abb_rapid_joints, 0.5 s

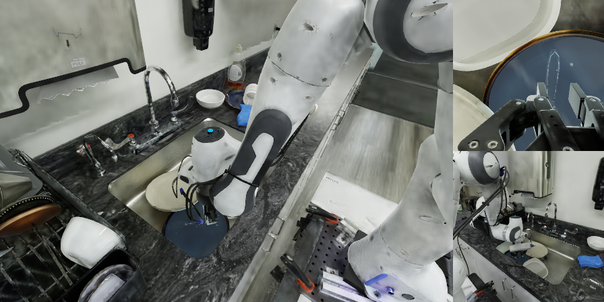R joints 17 28 0 -137 -2 166 -35, 462 142 -99, 0 0 -100, -79 62 0, 30. Camera 214 455 542, 41 -64 -66, -81 -59 7
MoveAbsJ [16.6,27.7,0.2,-137.4,-1.5,165.5,-35.0], vmax, fine, tool0;
g_MoveTo 30.2;

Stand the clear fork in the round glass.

MoveAbsJ [16.7,30.6,0.1,-136.3,-1.5,167.3,-34.8], vmax, fine, tool0;
g_MoveTo 30.4;
